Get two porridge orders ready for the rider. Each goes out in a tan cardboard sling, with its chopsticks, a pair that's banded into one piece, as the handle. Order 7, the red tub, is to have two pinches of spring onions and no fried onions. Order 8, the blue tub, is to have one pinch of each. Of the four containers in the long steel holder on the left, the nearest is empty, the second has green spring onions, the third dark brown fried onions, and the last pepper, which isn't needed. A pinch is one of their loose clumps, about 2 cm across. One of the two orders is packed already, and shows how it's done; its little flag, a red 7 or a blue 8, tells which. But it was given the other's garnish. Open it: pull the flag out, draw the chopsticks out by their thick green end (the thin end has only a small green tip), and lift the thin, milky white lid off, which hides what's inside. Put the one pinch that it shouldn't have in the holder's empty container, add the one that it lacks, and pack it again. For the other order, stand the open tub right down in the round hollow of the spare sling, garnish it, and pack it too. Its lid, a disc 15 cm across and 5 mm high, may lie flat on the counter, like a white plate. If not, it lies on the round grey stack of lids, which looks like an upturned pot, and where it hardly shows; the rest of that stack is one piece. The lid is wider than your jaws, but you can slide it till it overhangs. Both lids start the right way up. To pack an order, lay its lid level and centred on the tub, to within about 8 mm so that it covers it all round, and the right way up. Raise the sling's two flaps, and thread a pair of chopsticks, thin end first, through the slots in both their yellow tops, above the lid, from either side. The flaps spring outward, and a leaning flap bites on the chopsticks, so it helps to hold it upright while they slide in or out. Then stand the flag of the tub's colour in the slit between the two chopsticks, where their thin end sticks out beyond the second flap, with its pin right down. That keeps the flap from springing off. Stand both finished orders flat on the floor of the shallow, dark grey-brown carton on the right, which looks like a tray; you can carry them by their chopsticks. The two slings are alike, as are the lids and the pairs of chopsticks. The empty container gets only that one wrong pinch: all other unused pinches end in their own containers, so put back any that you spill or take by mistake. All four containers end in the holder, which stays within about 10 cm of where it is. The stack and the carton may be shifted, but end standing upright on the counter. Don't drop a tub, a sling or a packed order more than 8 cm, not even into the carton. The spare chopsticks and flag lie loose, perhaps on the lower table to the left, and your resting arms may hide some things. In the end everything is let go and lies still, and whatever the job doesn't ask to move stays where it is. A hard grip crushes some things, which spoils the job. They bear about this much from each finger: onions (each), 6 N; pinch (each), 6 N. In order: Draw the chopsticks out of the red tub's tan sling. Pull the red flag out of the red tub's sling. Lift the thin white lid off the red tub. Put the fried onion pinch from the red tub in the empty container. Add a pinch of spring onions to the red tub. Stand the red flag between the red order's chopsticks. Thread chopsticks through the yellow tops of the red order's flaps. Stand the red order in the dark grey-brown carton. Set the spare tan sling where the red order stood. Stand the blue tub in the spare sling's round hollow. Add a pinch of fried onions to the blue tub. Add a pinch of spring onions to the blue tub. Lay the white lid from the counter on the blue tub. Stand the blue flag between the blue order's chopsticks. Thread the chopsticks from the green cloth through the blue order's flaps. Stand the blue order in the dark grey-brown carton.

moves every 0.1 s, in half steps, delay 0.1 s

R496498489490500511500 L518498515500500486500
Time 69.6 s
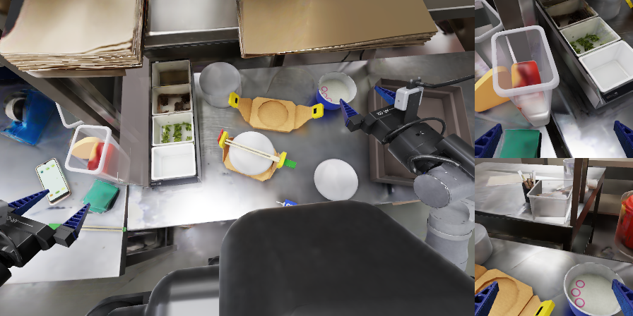C573 R581632338465526590593499536104e614642220 L405633268524558578596501471103e415594156

R491496476480502523500 L538496532501500470500
R487488466473502534491 L561496552501500454492
R482486457465502543491 L575494564503498442492
R485484455463502545489 L587494566497500439490
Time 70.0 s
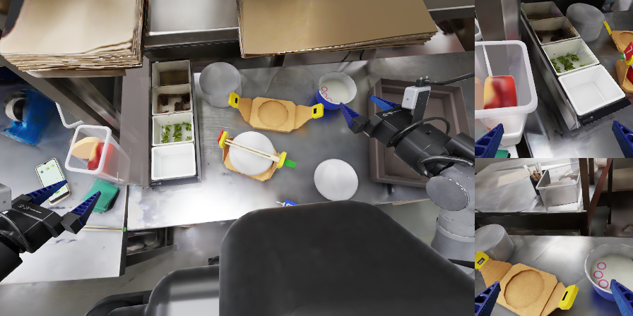C573 R577631330458535584590530532096e616640221 L416631278540547579591471471096e409595162

R484486457463504545494 L589494564491504438494
R482488459461508545490 L594494561483508439491
R476490458459508542493 L595494557476508442494
R469494461456512538489 L597496551472510445491
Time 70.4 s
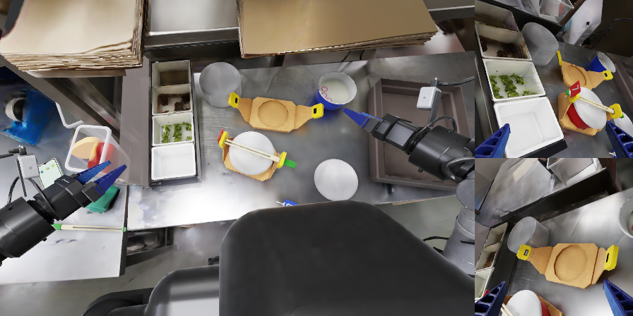C573 R573629322449542575577562517086e619637223 L433630289558534574572436473087e400597174

R467498467454516534492 L598496547470512447494
R456500471454518525488 L593500538461510452490
R449506474450520521492 L589506530454508457493
R442510479448522512488 L582510518451508464490
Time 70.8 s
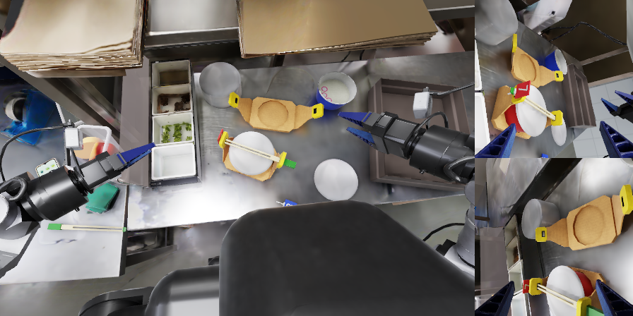C573 R564630314448557564557579476071e624629230 L456629298576526560537407494074e391593195

R440514483446524506492 L577514512448508468493
R437514486449524502488 L570516508443506473491e495496576
R437518486447524502492 L564520506440504479494e498516566
R437522488447526504489 L552520502444500485494
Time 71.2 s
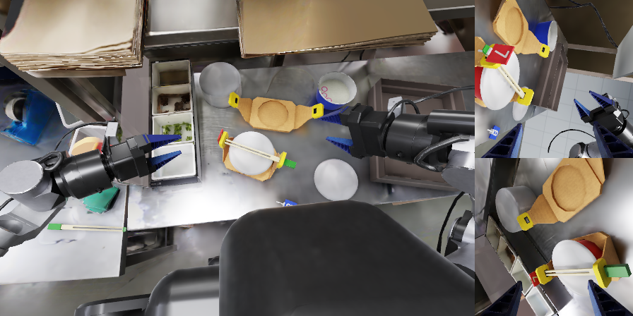C573 R552633311455577546544563437057e627616247 L470632300584531545517407533063e389590211

R435522490449530504493 L541528498440498493500
R430528492451534503491 L529534494439496499500
R428532495453536501494 L525534494441496503500
R422542496458540500494 L517536492441494505500
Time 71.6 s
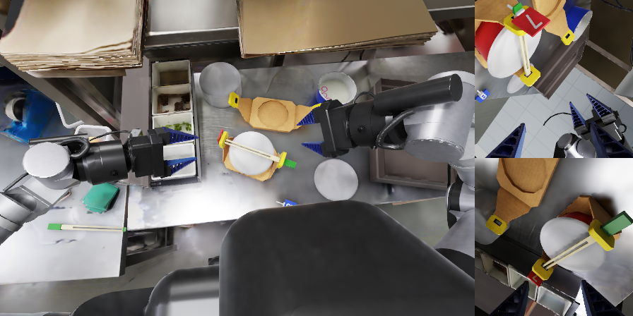C573 R540638309461588528525539412048e621608263 L477638299584544532513427567061e390590221

R417548500462544500500e431498570 L511534496440490507500
R415558501468546497500e426502562 L501538496442486511495
R416564506471550494500 L495538495443486516495
R423562501475546494500 L490538497447486516500
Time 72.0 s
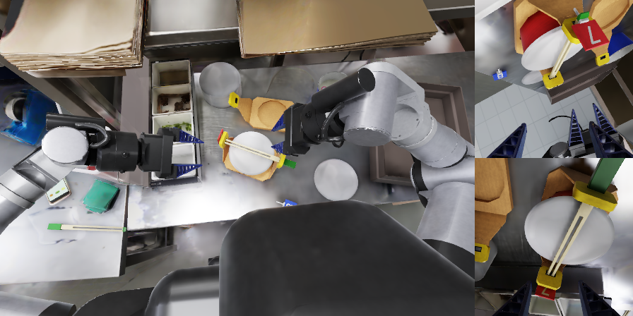C573 R521651310470594515486511402044e605609278 L478647297577562513508470595056e393590232

R433554504479540495500 L488534500451486517500
R451540503484530496500e445496526 L488526500463488515500
R463528503490520497500e464486521 L492518501476492511500
R483512504496510497500 L494510499487496504500e506512511
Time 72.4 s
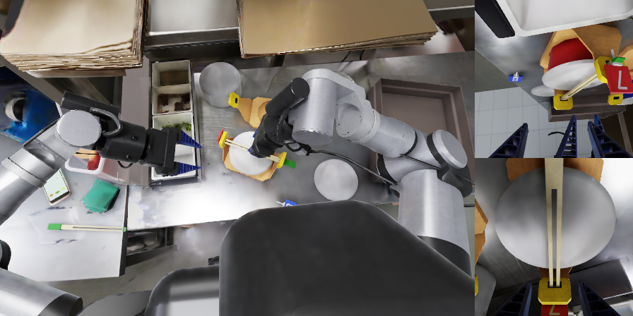C573 R510660310476597510464500407044e593611284 L476652297570571501501498600056e395591239

R494504501 L498504502e501512504
hold
hold
hold
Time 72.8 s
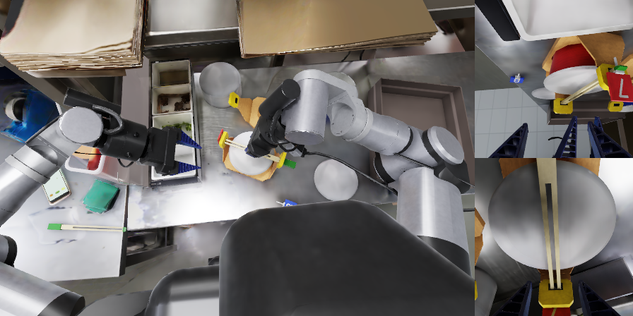C573 R510660310476597510462500407044e592611284 L476653297570572500500500600056e396593240

hold
R504522499500498500500
R510544498
R517558492498496498495
R515556494498496500495
R509544495498498500488
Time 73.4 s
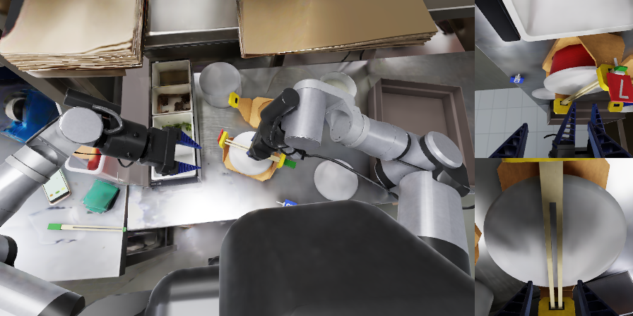C573 R511668310476597509465500406041e593614283 L476653297570572500500500600056e396593240

R507536497498500500490
R502518498500500500464
R502508498498500500469
R500502498500500500483
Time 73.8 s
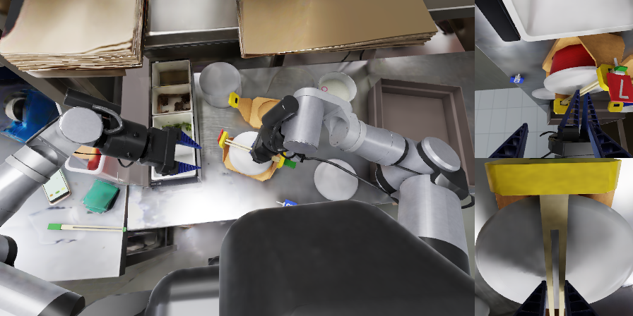C573 R512674310476597509465500406015e594617281 L476653297570572500500500600056e396593240

R500502498500500500486
R500500498500500500486
R500502498498500500486
hold
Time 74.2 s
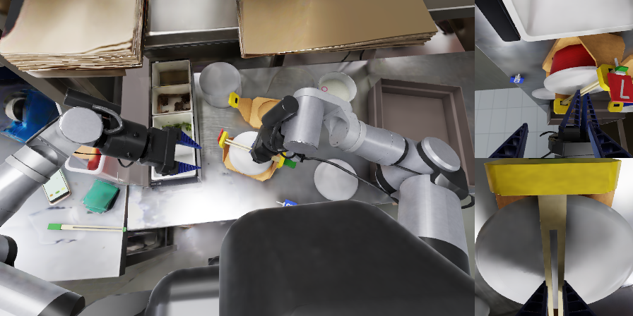C573 R512674310476597509465500406015e594617281 L476653297570572500500500600056e396593240

hold
hold
hold
R500482498
R502464498
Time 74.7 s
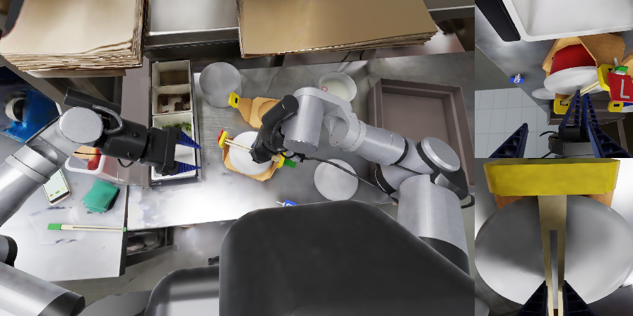C573 R513673309477597508465499406015e595616281 L476653297570572500500500600056e396593240

R514464476502480502490
R527476456504460503490
R530496446502458500490
R524502449502462502490
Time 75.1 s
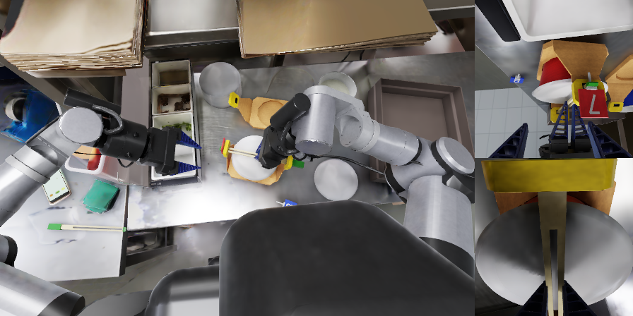C573 R517669301476597503487500401015e599614280 L476653297570572500500500600056e396593240

R515510466500474502490
R511518481500486502490
R503520494
R502520498
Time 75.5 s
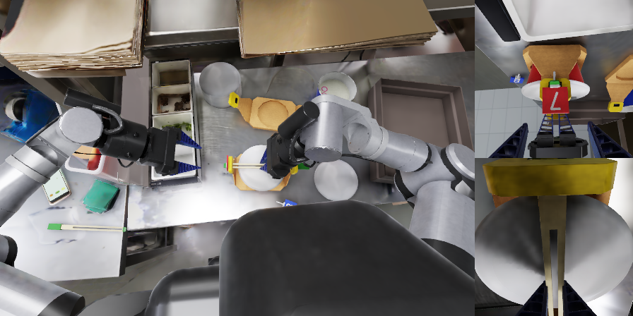C573 R520673296475597499500499400015e603615277 L476653297570572500500500600056e396593240

R498508502
hold
hold
hold
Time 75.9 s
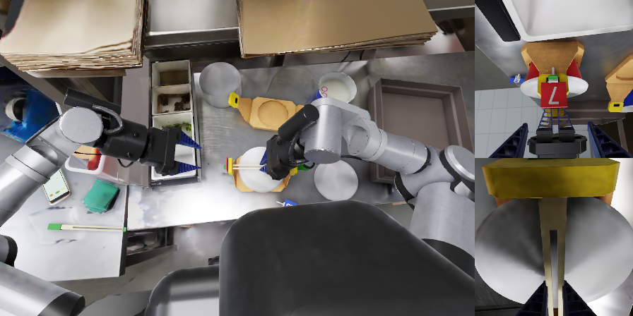C573 R520673296474597500500500400015e604616276 L476653297570572500500500600056e396593240

R502502502500502498522 L516506498
R502502502500502498522 L533512499
R500500500500500500518 L547516495
R498496502 L551518498
R498476502 L543514496
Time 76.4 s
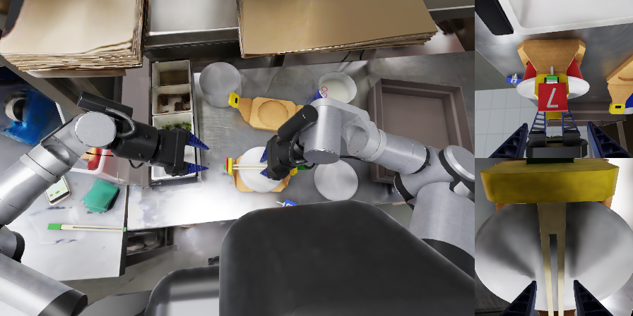C573 R520674296475597499499499400035e604615277 L483656297570572500500500600056e397595243

R500456502 L533510497
R526446504500502498500 L518504499
R552448504499504496500 L509500497
R578458504501504496506
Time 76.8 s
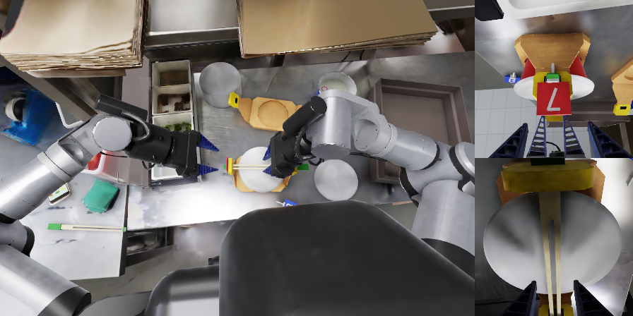C573 R525665296476597498498498400035e608610275 L488658297570572500500500600056e399596245

R591468502504500501506
R600482497504498503506
R598488497506498503500
R585504499
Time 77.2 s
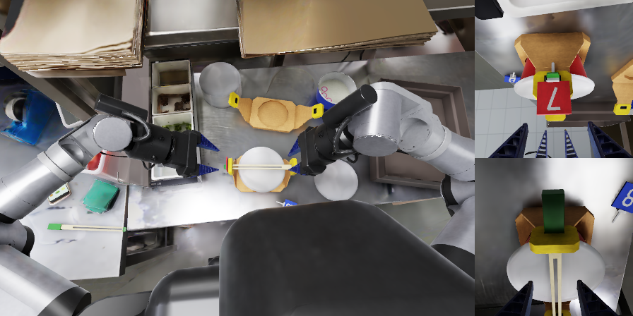C573 R544660296475597501500501400042e621603265 L488657297570572500500500600056e399596245

R573516499498502500500
R553518498
R540514500
R520508499
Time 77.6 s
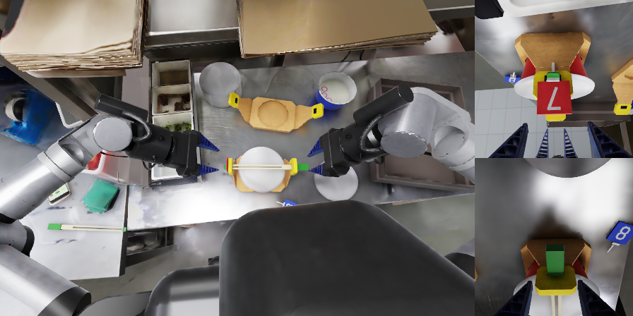C573 R556663296475597501500501400043e628598256 L488657297570572500500500600056e399596245

R508504499
hold
hold
R490514499500498500500 L511512496
R482528499 L521522493500498500500
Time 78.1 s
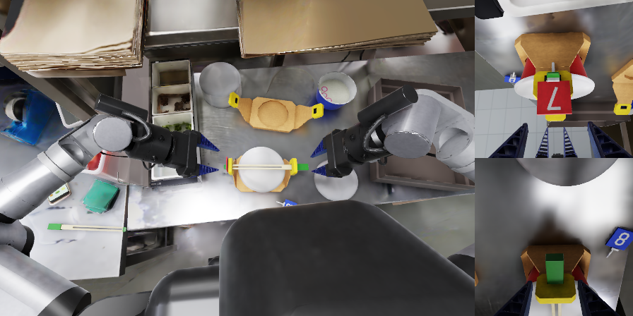C573 R557664296475597501499501400043e629598255 L488658297570572500500500600056e399597245

R478530497 L528524490
R482526499498498500500 L523520493
R484522500 L521516495
R488520500 L521514497
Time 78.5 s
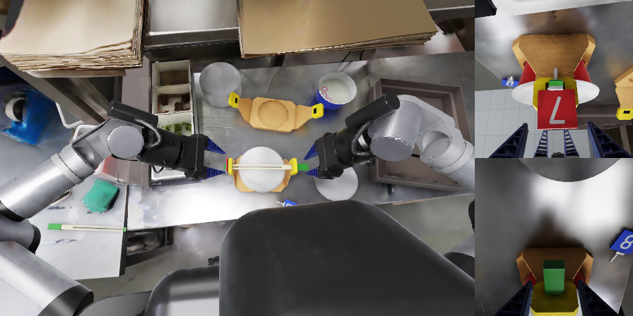C573 R553669296475597500500500400043e627603257 L492662296570572501499500600056e400599246

R490520499 L514506498500500500467
R490520499 L506502499500500500468
R492512499500500502460 L502500500500500500480
R496504497500500502460 L500500500500500500487
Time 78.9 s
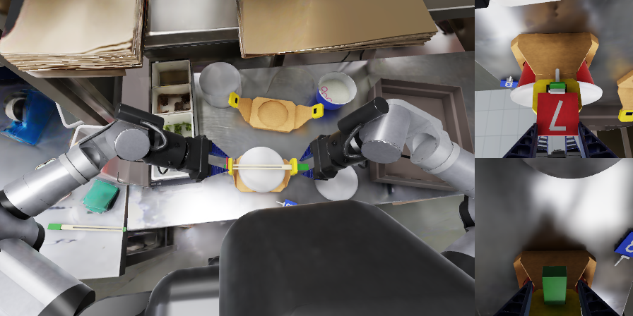C573 R551673296475597500501500400036e626605258 L495663296570572501499500600037e401600248

R500500498500500500471 L500500500500500500487
R500500500500500500481 L500500500500500500487
R500500500500500500481
R500500500500500500481
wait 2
L500484500
L500470500
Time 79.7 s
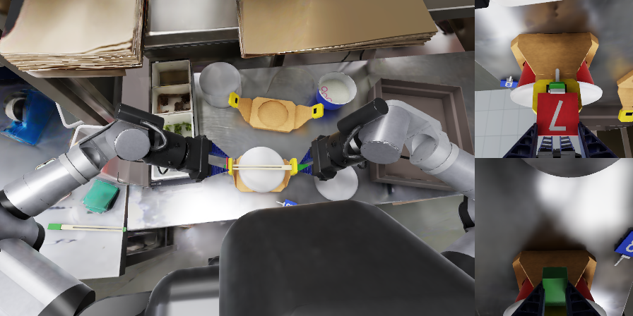C573 R551673296475597500501500400020e626606258 L495663295569572500499500600037e401599247

L500458502
L502458500
L506448501500490500490
L510438501500484500490
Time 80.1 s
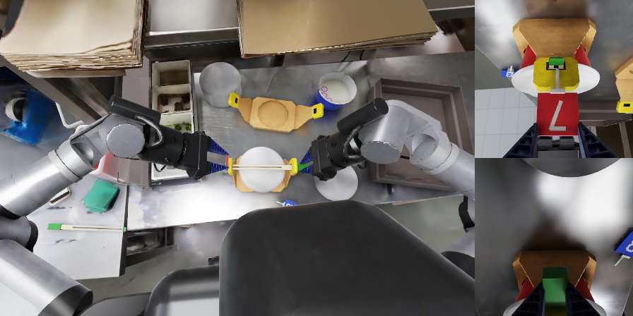C573 R551673296475597500501500400020e626606258 L495654296569572502495501600037e401595248

L546454501502492498490
L581478500
L600496495500506500490
L600498497502506500490
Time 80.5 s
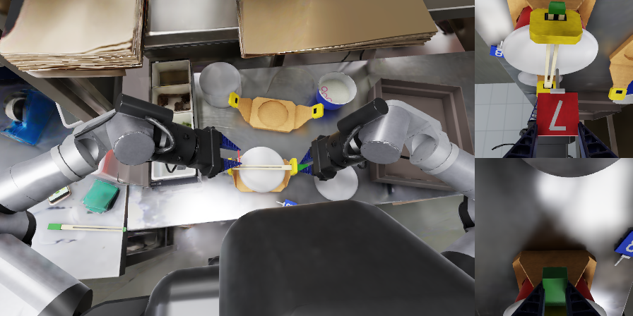C573 R551673296475597500501500400020e626606258 L506648296569572505491501600037e403593252

L599500499502506500490e559526562
L599500501e568530561
L603498501500506498490
L601498501500506498490
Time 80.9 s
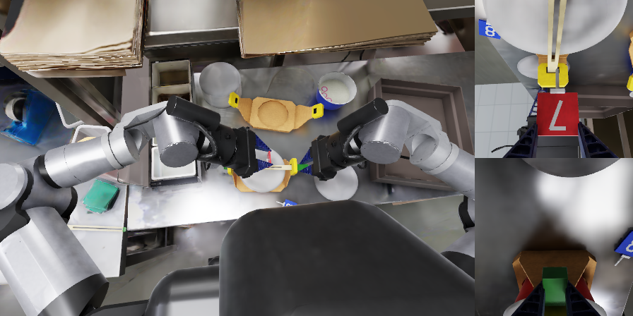C573 R551673296475597500501500400020e626606258 L529648296570572503496500600037e418597266

L590502504500504500490
L585502503
L564502504500502500490
L546500503
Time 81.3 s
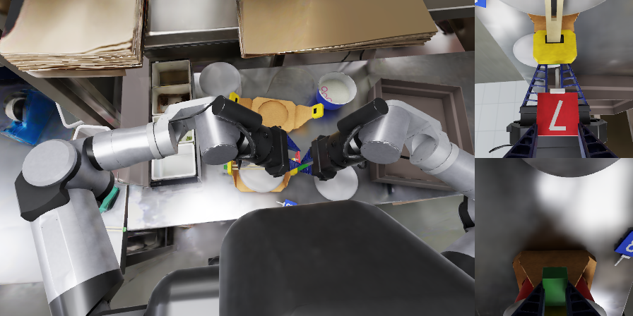C573 R551673296475597500501500400020e626606258 L547648295570571501499500600037e431598273

L521500505
L506500501
hold
Le502510500
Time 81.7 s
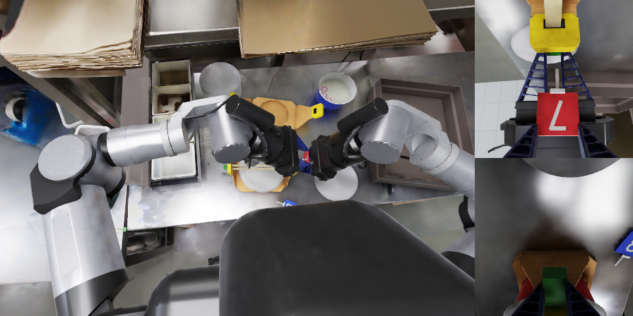C573 R551673296475597500501500400020e626606258 L549648296570571501499500600037e435599275

Le502510500
hold
hold
hold
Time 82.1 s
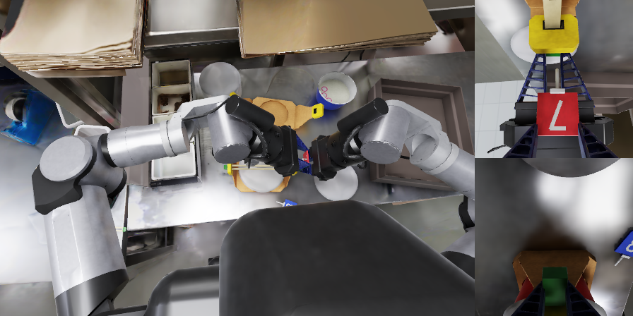C573 R551673296475597500501500400020e626606258 L549649296570571501499500600037e435600275

L500512500498502502490
L500522500496502501490
L496528501
L492528501
L488516500
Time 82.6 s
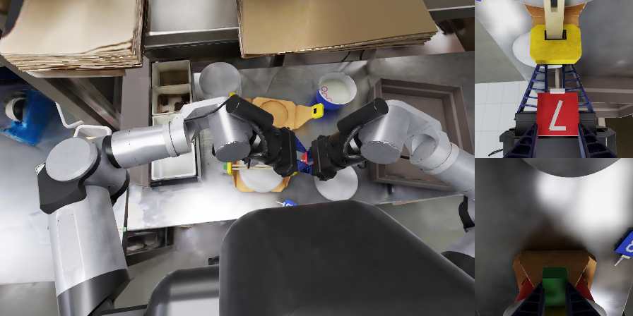C573 R551673296475597500501500400020e626606258 L549653296570572499500502600037e435602275

L484506502
L482502499
L482500497
R508500499 L488500498
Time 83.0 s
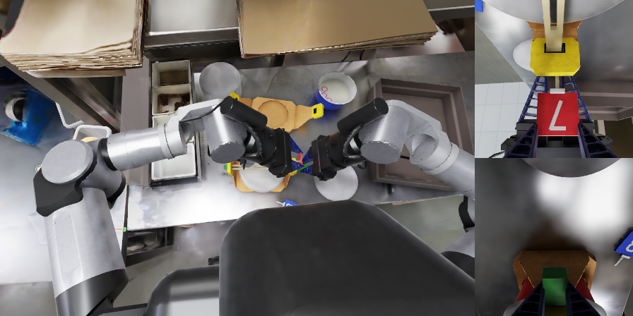C573 R551673296475597500501500400020e626605257 L546654296570572499499502600037e433602274

R514500500 L496500499
R522500499
R524500500
R532500501
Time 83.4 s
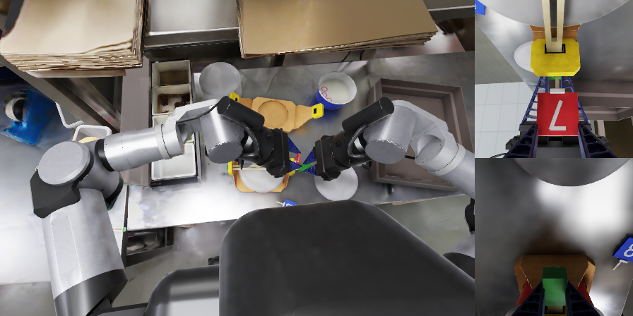C573 R555673296475597500501500400020e628603255 L545654296570572499499502600037e432602273

R538500502
R542500500
R542500500
R546500501
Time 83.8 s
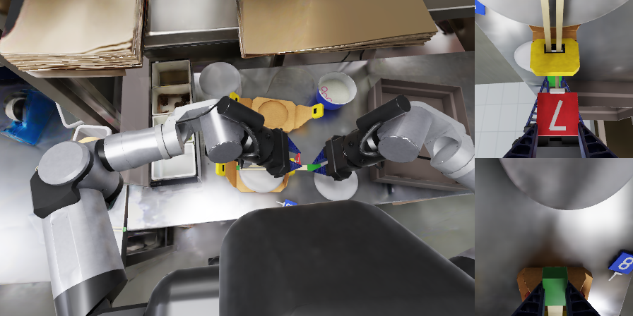C573 R563673296475597500501500400020e631599250 L545654296570572499499502600037e432602273

R550500502
R556500502
R562500501
R566500502
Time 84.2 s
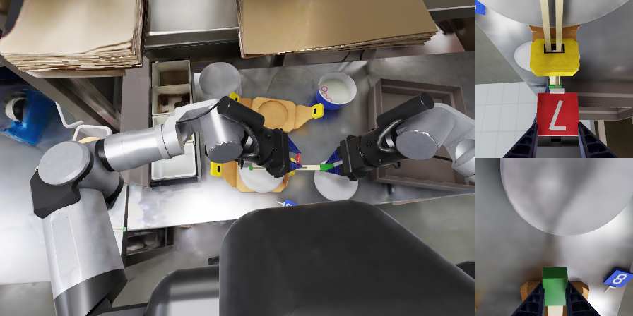C573 R574673296474597500502500400020e633592245 L545654296570572499499502600037e432602273

R566502502
R566502502
R566500502
R566500502e503484480
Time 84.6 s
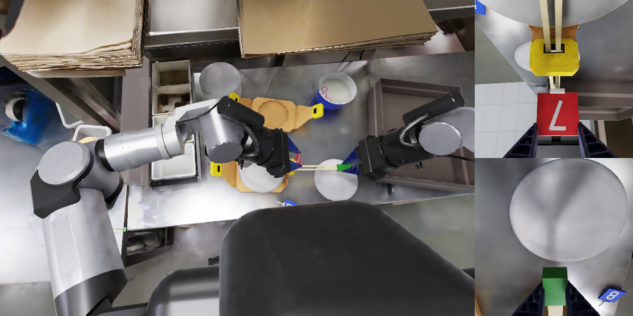C573 R585673296474597500502500400020e635586241 L545654296570572499499502600037e432602273

R566502502e503490482
R564502502
R566500502
R559500501
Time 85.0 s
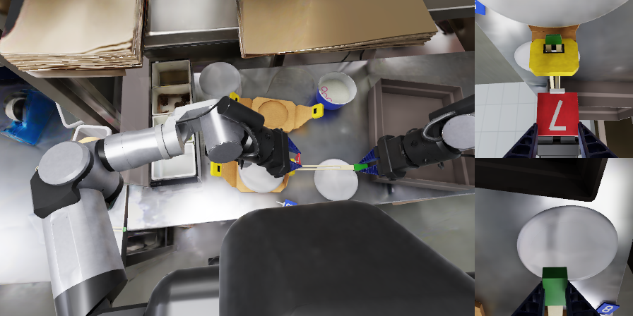C573 R600673296474597500502500400020e635583238 L545654296570572499499502600037e432602273

R550500502
R528500500
R510500501
hold
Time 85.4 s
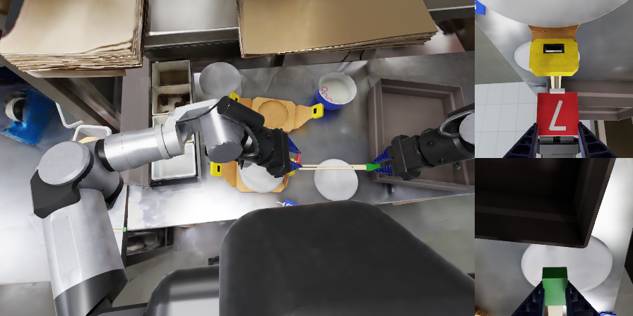C573 R606673296475597500501500400020e635582237 L545654296570572499499502600037e432602273

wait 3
R510494503500516498490 L502488500
R519490505501532496490 L506478501
R490508523507530507490 L506468501
R455528542513524518490 L504468501
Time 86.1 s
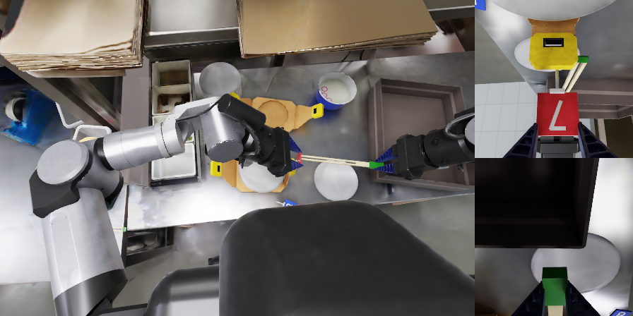C573 R607672298475597505487501401020e635580236 L546651296569572499499502600037e432601273

R426536549510512512490 L470476499
R409534551508502501490 L436486498
R396530557503492496490 L421510514514508514490
R397532553495486493490 L425524527528520530490
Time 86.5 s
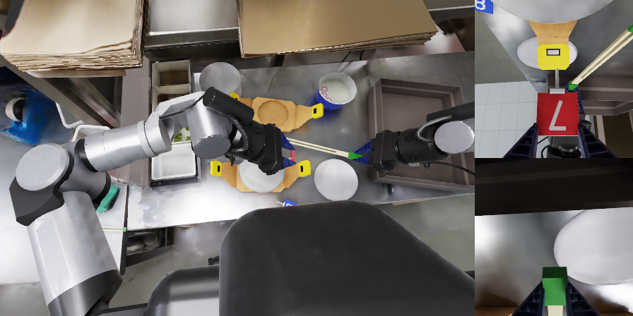C573 R594680308472595513478506403020e634589241 L537648297568573500501500600037e427598272

R409530555493480493490 L432528538536526540490
R422530551491478493490 L434534547538526542490e517474511
R452532535493486495490 L436538547538528544490e523482511
R474532522496492497490 L440540548536528544490
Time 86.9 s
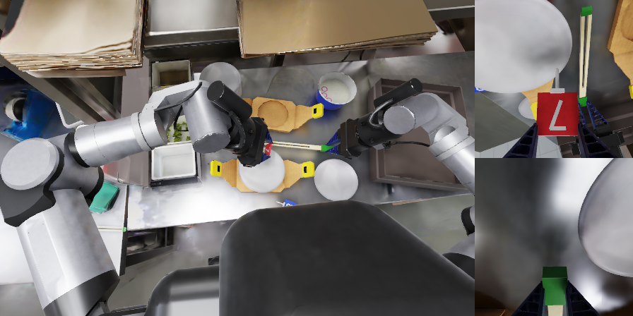C573 R575687318475597503493501400020e626608257 L521656305542590512526475593037e429592273

R495534507 L439544554534528546490
R498530502 L437548557531530547490
R502516502 L436550559531530549490
R502508498 L436552559531528549490
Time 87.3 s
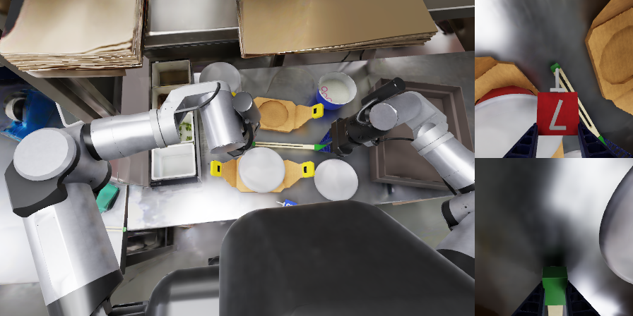C573 R574693319476597502494500400020e622612260 L508665317515595529556468577037e435590275

L437554557531528551490
L437554557529528551490
L441554554527528551490e539532510
L441556554528528553490e539542508
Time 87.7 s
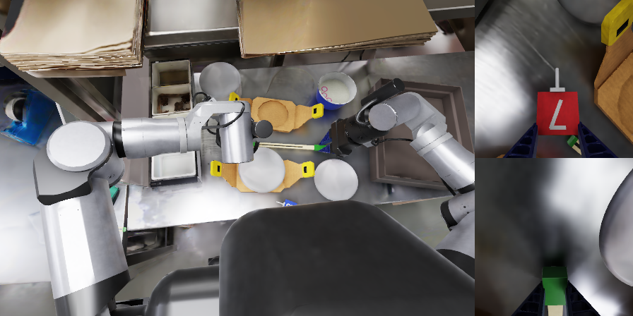C573 R575693319476597502494500400020e622612260 L496676330490586549580478555037e444592278

L447560545525524550490
L449556541523522548490
L463548529516514531490
L476546513508508517490
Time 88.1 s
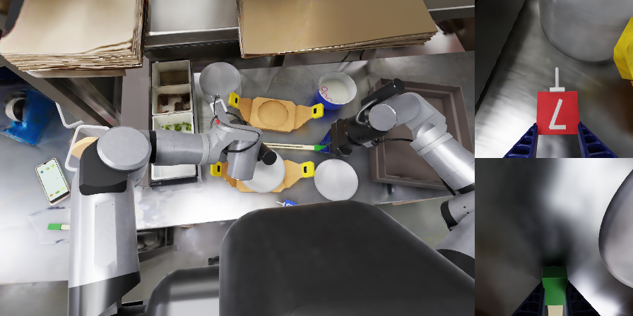C573 R575693319476597502494500400020e622612260 L487687338474571565592497539037e451600278

L489538506503502509490e503542492
L496534501e499542492
L496520499
L498504500
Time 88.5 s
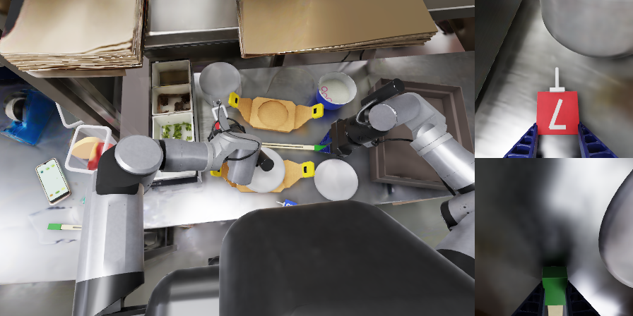C573 R575693319476597502494500400020e622612260 L486692339472569566592500538037e453606278

hold
hold
R500500500500500500519 L500500500500500498517
R500498500500500500519 L500500500500500498517
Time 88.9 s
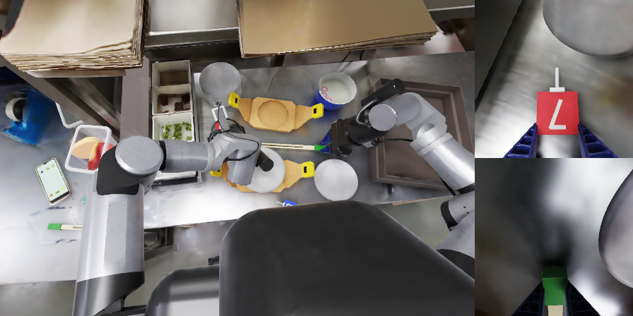C573 R575693319476597502494500400021e622612260 L486693339472570566592500538040e452607277

R500498500500500500516 L500498502500500500513
hold
R498474500 L500482500
R496450499502500502500 L500466500
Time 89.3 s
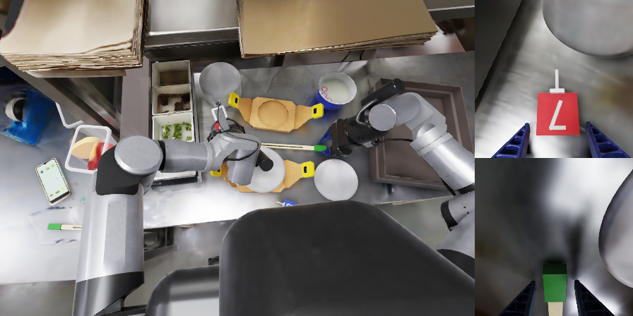C573 R575692318476597501494499400037e623611259 L486692339472570566592500539053e452606278

R475430504513492522500 L500460502
R455426501522486542500 L502466500e486490500
R452432495527484549500 L500480500e488500498
R449436492529484549500 L500496498
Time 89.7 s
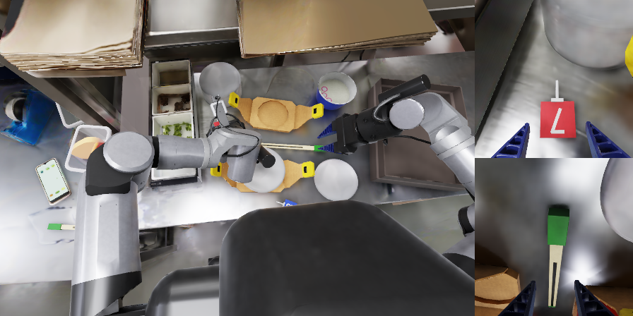C573 R566677319452587511502513401037e628608251 L486685339473569566592500539053e450603278

R449444476538490540494
R447450464548496533494
R453466436554502518493
R460478427558510505500e515502349
